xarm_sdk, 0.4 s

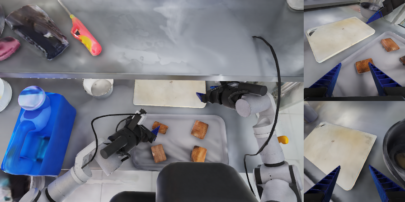R 522 -182 50, 55 45 -71, 47 -86 -18, 82. L 363 65 57, 61 -57 -54, -63 -77 11, 82. Camera 119 57 957, 35 1 -94, 2 -100 0
right.set_servo_cartesian([521.6, -182.3, 50.4, -165.6, -43.2, 18.8])
right.set_gripper_position(678)
left.set_servo_cartesian([363.3, 64.8, 57.1, 168.5, -56.4, -29.3])
left.set_gripper_position(671)

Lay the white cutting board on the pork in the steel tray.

right.set_servo_cartesian([521.4, -182.3, 50.4, -165.7, -43.2, 18.8])
right.set_gripper_position(668)
left.set_servo_cartesian([467.7, 102.6, 56.2, 160.6, -54.8, -4.4])
left.set_gripper_position(683)
